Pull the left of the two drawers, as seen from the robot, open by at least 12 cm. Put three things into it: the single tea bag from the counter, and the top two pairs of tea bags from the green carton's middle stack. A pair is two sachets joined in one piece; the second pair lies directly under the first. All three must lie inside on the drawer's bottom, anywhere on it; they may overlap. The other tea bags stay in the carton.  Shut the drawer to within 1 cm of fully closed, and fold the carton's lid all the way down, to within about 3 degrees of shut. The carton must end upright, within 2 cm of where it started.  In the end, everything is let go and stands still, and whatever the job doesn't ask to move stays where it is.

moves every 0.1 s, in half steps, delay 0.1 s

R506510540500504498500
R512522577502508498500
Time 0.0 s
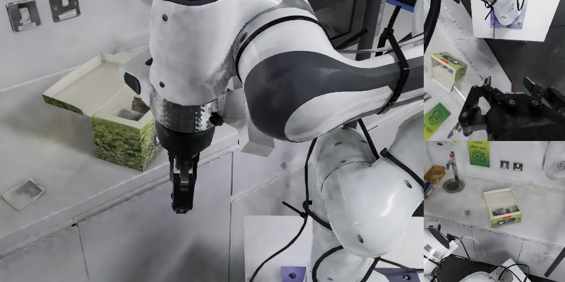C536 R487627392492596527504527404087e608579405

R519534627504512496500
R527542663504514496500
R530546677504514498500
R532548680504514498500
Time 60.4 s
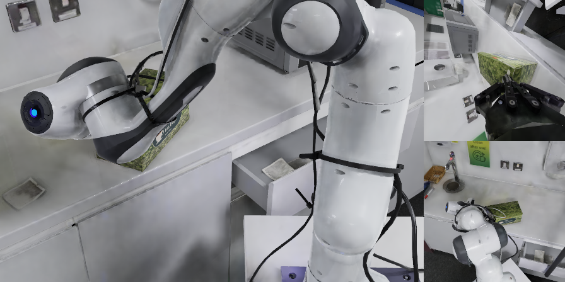C536 R453664492527555579483583447000e534565416

R498512502496496504500
R498512502496496504500
R498512502496496504500
R498512502
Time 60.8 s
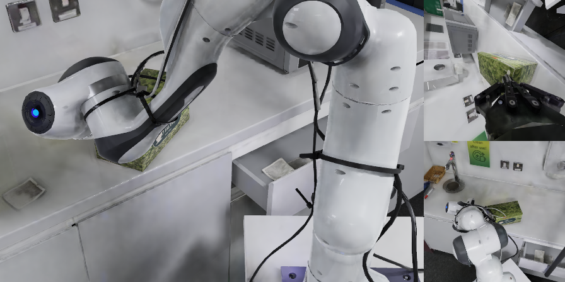C536 R453664492526556579483583447000e535565416

R498512500
R498512500
R498512500
R498512500
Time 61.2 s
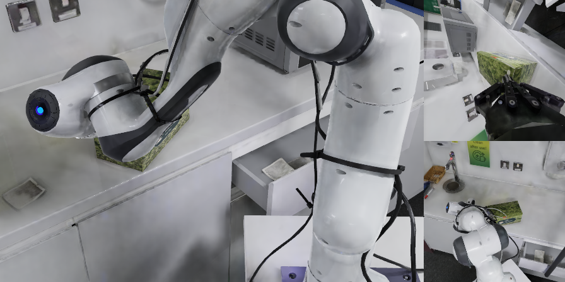C536 R453664492524557579483582446000e536565416

R498512500
R498512500
R504490492488508507540
R511468483477516513540
R506456472467532526540
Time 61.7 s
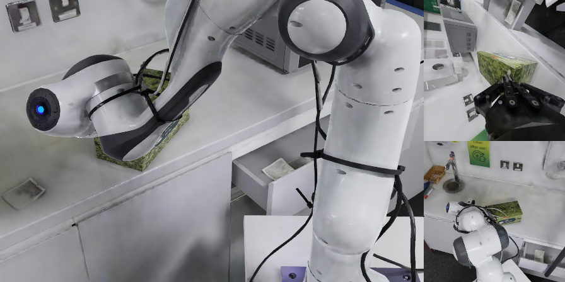C536 R453663493524559577479581445011e538564416

R498448460462544532540
R474454459468552534540
R456460464476558531540
R446476467482566529540
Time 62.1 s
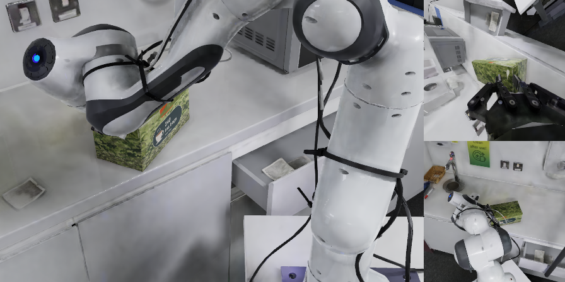C536 R453658488527575561452565441046e540564415

R436492466483570527540
R430502466483572527533
R426506466483572525524
R424504466483572525516
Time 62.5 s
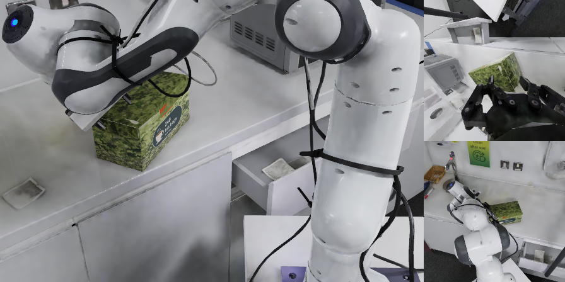C536 R445658485530584546424550459080e534566418

R424502464483572525507
R422502462483572527500
R422502458483572527500
R417504457481570527500
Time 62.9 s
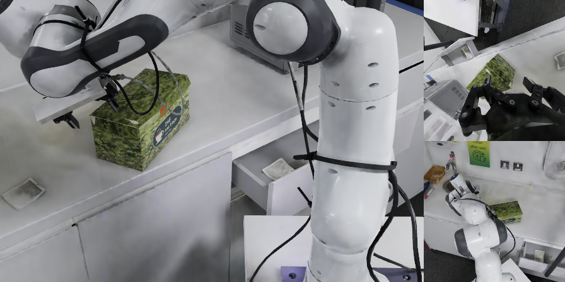C536 R436660482528591531407533487087e527569422

R415506453481570525500
R407512449481568525500
R399518446481568527500
R385528442482568529500
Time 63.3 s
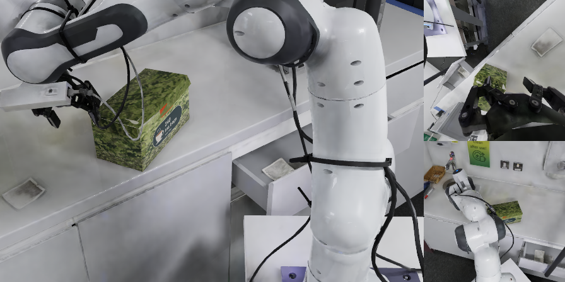C536 R425662478521596517404518520087e521572425

R370538439482566529500
R360546436482564529500
R352554430483560527500
R364550432485552523500
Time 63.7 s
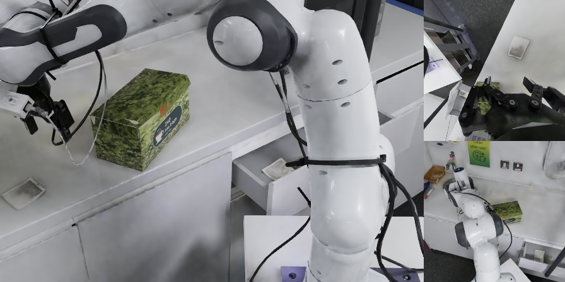C536 R409669472508599507414504550087e514577427

R376544437485544519500
R413524451487528513500
R442508463490514507500
R464496472492506502500
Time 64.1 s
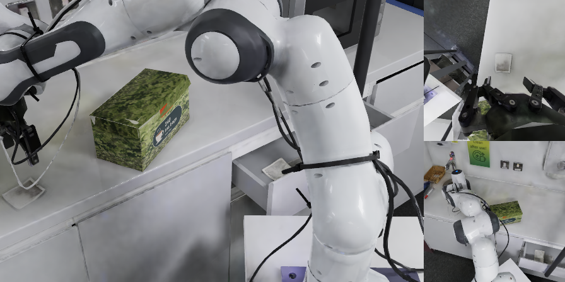C536 R397676468501600503424498565087e508581428

R474490471492502500500
R478490469492500500500
R480492467492498498500
R484494473492498498500
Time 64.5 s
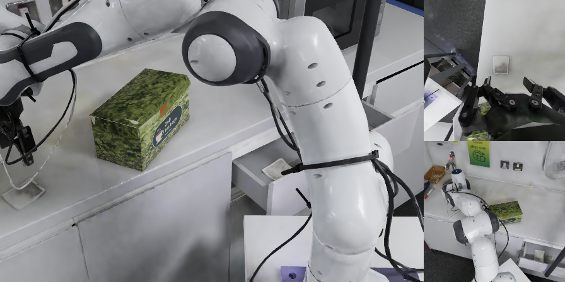C536 R394675467499600502425498566087e507582428

R493498482494498496500
R500498492
hold
R504500502
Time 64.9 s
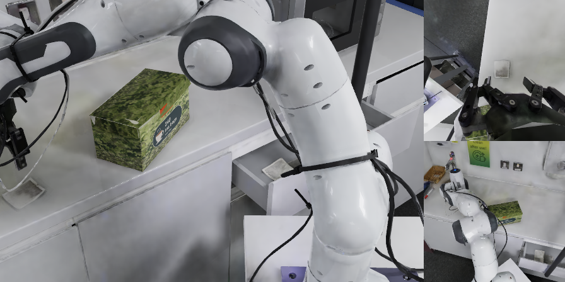C536 R393675464500600500425500567087e505583428

R504500502
hold
hold
hold
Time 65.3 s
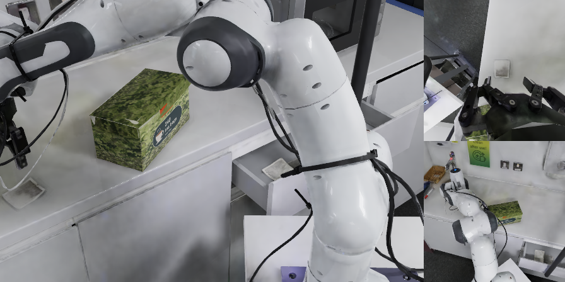C536 R393675464501600500425501566087e505584428

hold
R504526502
R504552504
R506580506
R504592506
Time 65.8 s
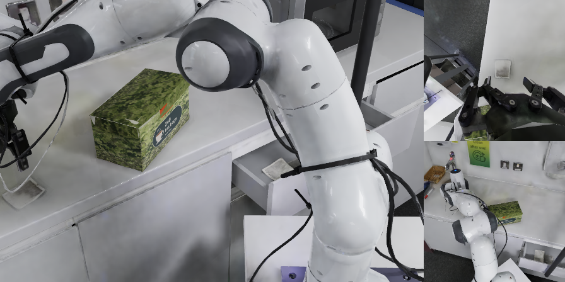C536 R394679465502600499425502566087e504585428

R502582506
R502570504
R502554504
R502544502
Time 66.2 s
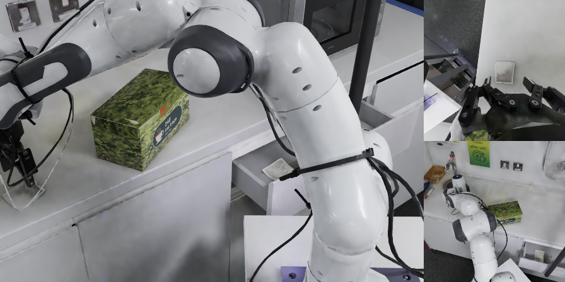C536 R394691465503600499425503566087e501587429

R502534502
R500528500
R500526500
R500524500
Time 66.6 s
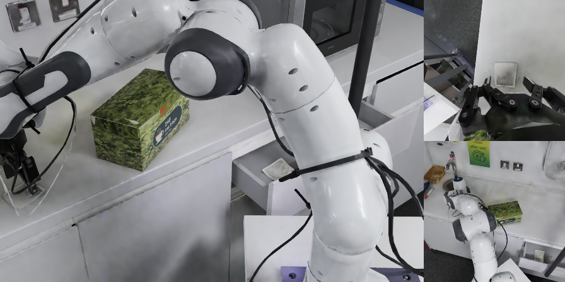C536 R395695466503600499425503566087e500589430

R500524500
R500524500
R500524500
R500520500
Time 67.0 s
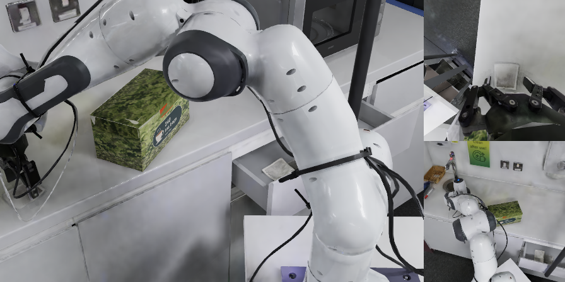C536 R395698466503600499425503566087e500589430

R500514500
R500508498
R500506498
R500504498
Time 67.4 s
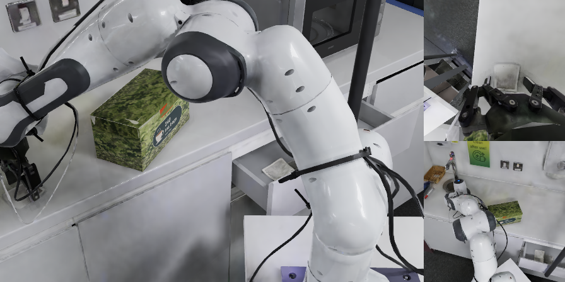C536 R394699466502600499425502566087e499590430

R502504498
R504500498
R504496498
R504494498
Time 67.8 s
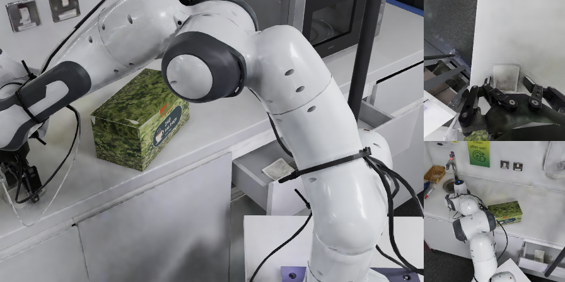C536 R394700466501600500425501566087e499590430

R504492498
R504494498
R502496498
hold
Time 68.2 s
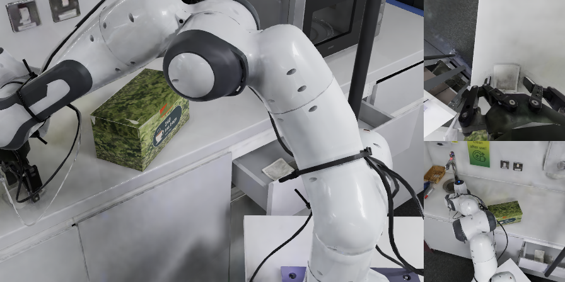C536 R395699466500600500425500566087e500589430

hold
hold
hold
R498502500500500500460
R498502500500500500460
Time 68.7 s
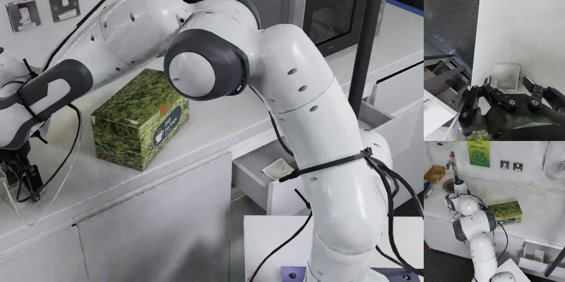C536 R395699466500600500425500566084e500589430

R498500500500500500460
R498500500500500500460
R498500500500500500460
R500504500500500498460
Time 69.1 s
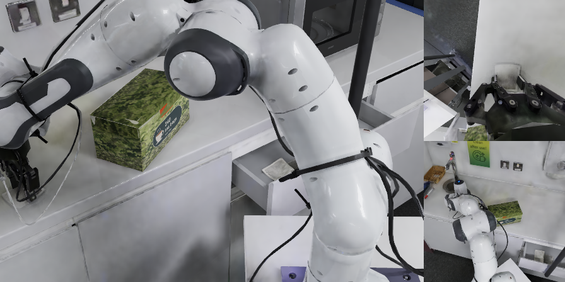C536 R395699466500600500425500566054e500589430

R500504500500500498460
R500504500500500498460
R500486500500500498460
R500468500
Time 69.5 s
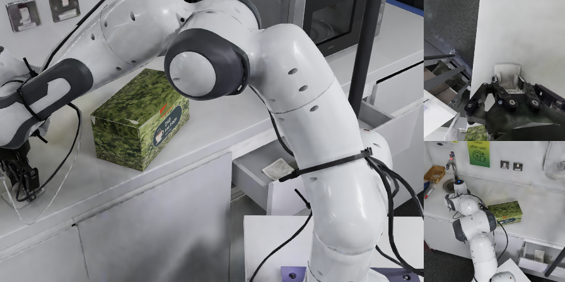C536 R395699466500600500425500566054e501588430

R514440499
R528414500
R538404500
R546406501
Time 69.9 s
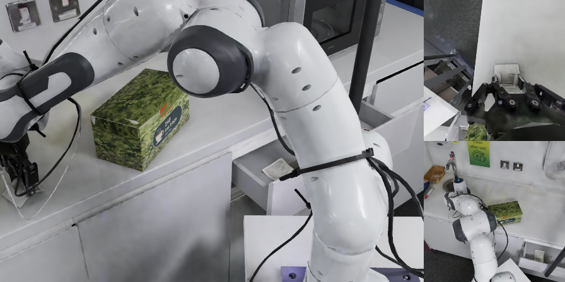C536 R395691465500600500425500566054e503586429

R542436500
R536462500
R526484499
R520492499
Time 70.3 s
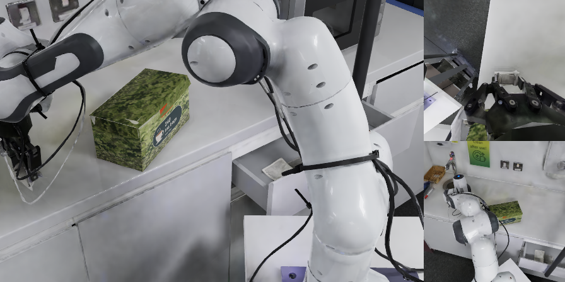C536 R399684465500600500425500566054e507582428

R516494501
R512490501
R510490501
R508490502
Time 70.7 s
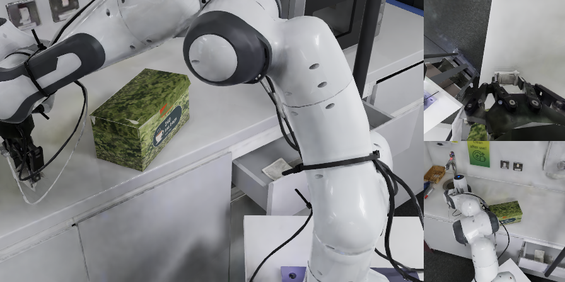C536 R400684465501600500425501566054e508581428

R506492500
R504496500
hold
hold
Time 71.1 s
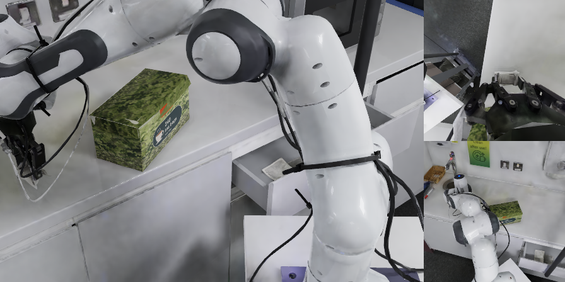C536 R401683465501600500425501566054e509580427

R498504500
R496502500
R496502500
R496502500
R496502500
R496502500
R496502500
R530496496500488502490
R564488490500478502490
R613478482500464502490
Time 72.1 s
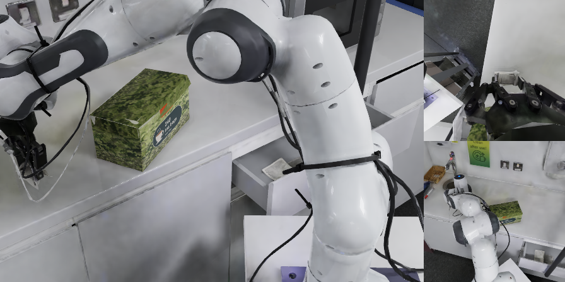C536 R403683465502600499422502562054e512578427

R649466478500456504490
R675458472500450504490
R688454467502448506490
R693456469502446506490
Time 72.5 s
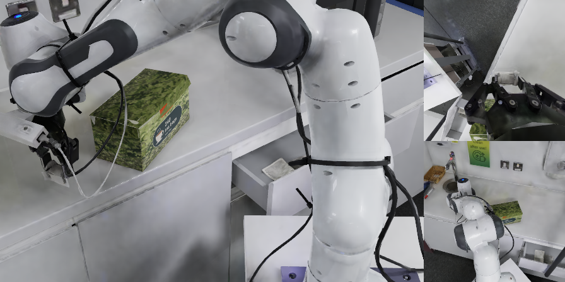C536 R424679463504600499409504542054e526570422

R695460471502446508490
R694468489502446508490
R693474505502448508490
R688484531502450506490
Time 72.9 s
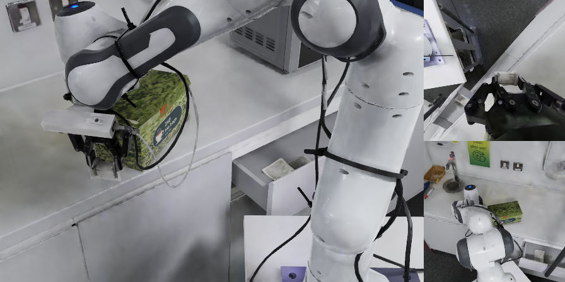C536 R451674461504600498401504516054e548563415

R683490550504452506490
R675500576506454504490
R666506595510456501490
R657510611510458499490
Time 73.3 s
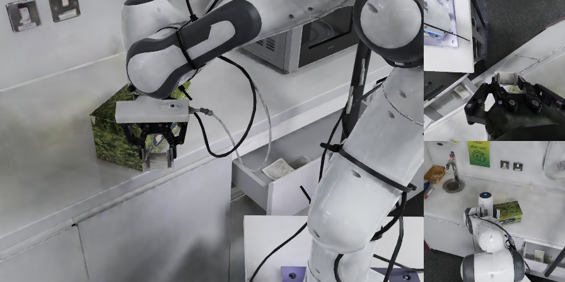C536 R477674470503600496400503493054e565562409

R649514620512460499490
R643514626512462499490
R640516630512462497490
R640516630512464497490
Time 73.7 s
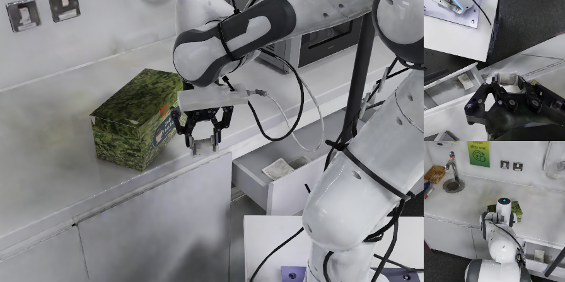C536 R500677486503600497403503475054e573563408

R638516632512464495490
R640518636512464493490
R640518640512462491490
R638522644511462489490
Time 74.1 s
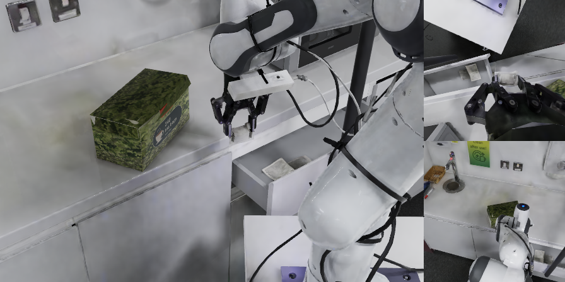C536 R520680502502600499409502459054e574564410

R639524650511464489490
R624550637509468487490
R611574626509472485490
R580602598505480486490
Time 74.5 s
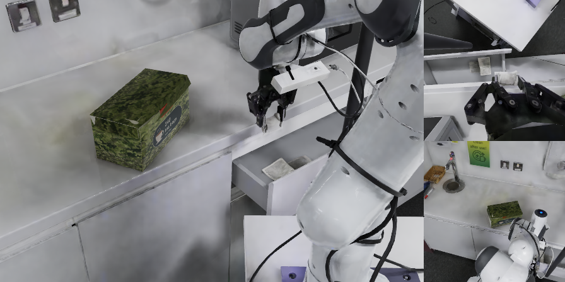C536 R539686518502600502417503445054e569563418

R552620575503486486490
R529630556503490486490
R519634547503494484490
R514636539503496484490
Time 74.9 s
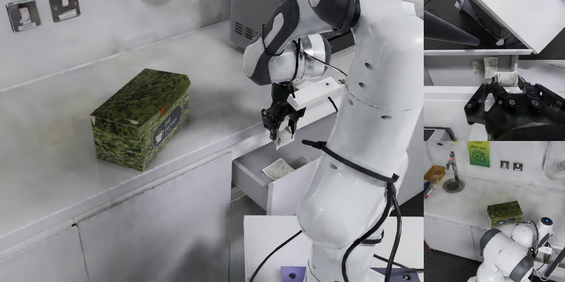C536 R545703522503600501419503442054e554565431

R514636535503496486490
R514624531501496486490
R518612529499496488490
R520598529499496488490
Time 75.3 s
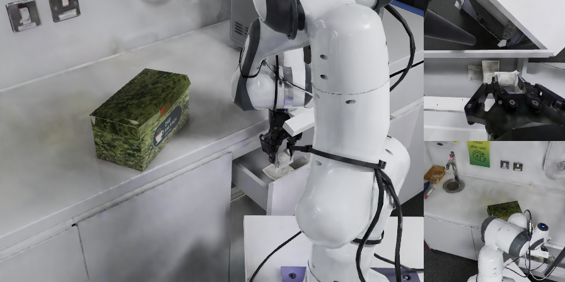C536 R546721522508600500419506441054e539571444

R516590527499496490490
R512582527502496494490
R506578530
R494560540510496501490
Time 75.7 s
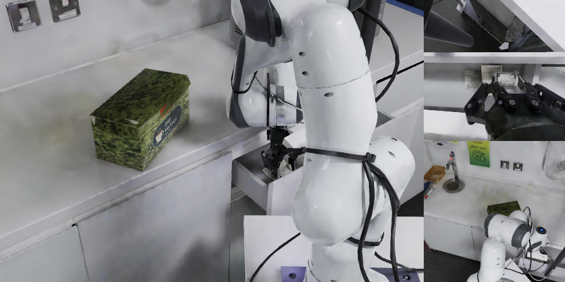C536 R549733522511599498420507441054e533578453

R485544549516496507490
R477532555519496511490
R473524556521496513490
R477522551519496511490
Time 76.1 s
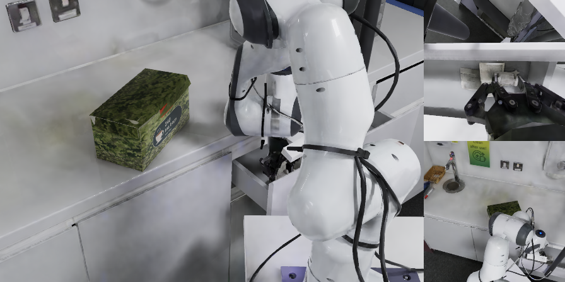C536 R547738527507600504420508441054e534582459

R477522547519496509490
R482518539512496505490
R486516531508496504490
R489512525506498502490
